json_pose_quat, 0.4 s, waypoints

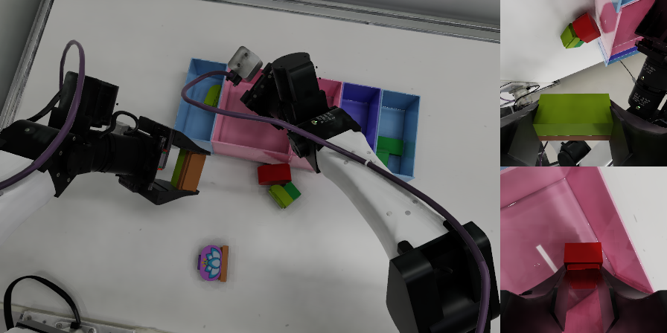R 509 27 47, 55 47 -70, 82 -48 32, 31. L 319 134 148, 19 -62 -76, 92 -15 35, 63. Camera 187 21 746, 25 4 -97, 17 -99 0
{"right": {"position": [0.509, 0.027, 0.047], "rotation": [0.047, -0.767, -0.509, -0.387], "gripper": 0.031}, "left": {"position": [0.319, 0.134, 0.148], "rotation": [0.326, 0.748, 0.566, -0.119], "gripper": 0.063}}

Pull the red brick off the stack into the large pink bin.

{"right": {"position": [0.512, 0.032, 0.046], "rotation": [0.046, -0.763, -0.507, -0.398], "gripper": 0.044}, "left": {"gripper": 0.022}}
